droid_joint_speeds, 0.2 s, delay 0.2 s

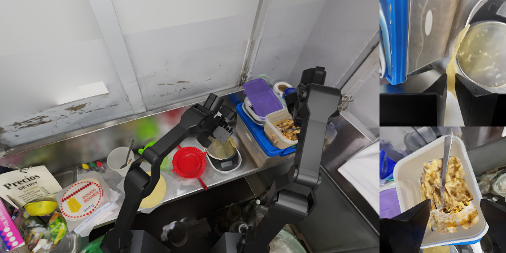R joints -20 105 128 -86 17 64, 357 -409 309, 31 -41 -86, -95 -11 -29, 60. L joints -39 129 126 -48 9 100, 437 -159 182, 38 -52 -77, -47 61 -64, 7. Camera -44 -46 814, 62 4 -79, 3 -100 -3

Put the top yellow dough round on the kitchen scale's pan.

[0.00, 0.00, 0.00, 0.00, 0.00, 0.00, 0.30, 0.00, 0.00, -0.32, -0.16, -0.12, 0.07, 1.00]
